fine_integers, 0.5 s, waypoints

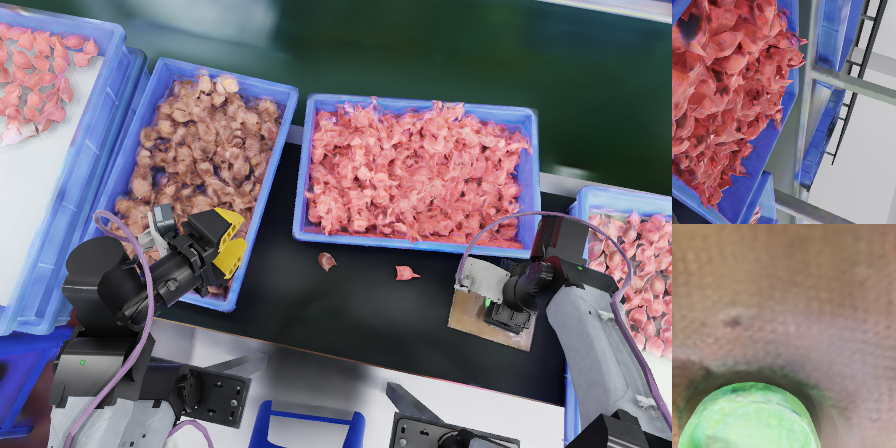R 265 -271 30, 3 -1 -100, 98 -17 3, 57. L 252 169 195, 77 -52 -37, 43 1 90, 49. Camera 150 1 772, 24 5 -97, 21 -98 0
26544,-27081,2979,23871,20067,267,5658,25226,16885,19498,16094,11454,4790,4918

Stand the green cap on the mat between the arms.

25719,-27054,1670,24091,20260,-165,4334,25214,16882,19503,16093,11455,4789,4984
